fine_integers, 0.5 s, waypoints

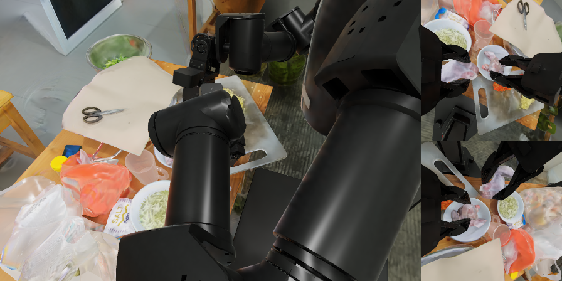R 334 75 89, 5 46 -88, 99 -10 0, 41. L 271 148 95, 29 -26 -92, -85 -51 -12, 45. Camera 115 524 715, 21 -58 -78, -94 -34 0
33416,7530,8857,-20566,-18592,-5121,4078,27100,14811,9509,25917,-15043,5940,4540

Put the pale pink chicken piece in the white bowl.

36078,10139,8669,-20583,-18582,-5137,3054,27096,14809,9512,25925,-15052,5922,3624
